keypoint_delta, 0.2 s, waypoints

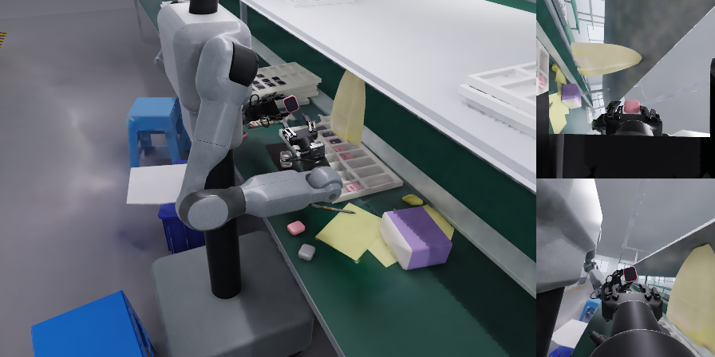R 81 595 1156, -26 -19 95, 96 -18 23, 61. L 69 566 1188, 62 -43 -65, -39 -90 21, 50. Camera 878, 0 59 81, 100 0 0

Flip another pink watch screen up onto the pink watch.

R506480474505478500515470491 L499480485532516528502470523
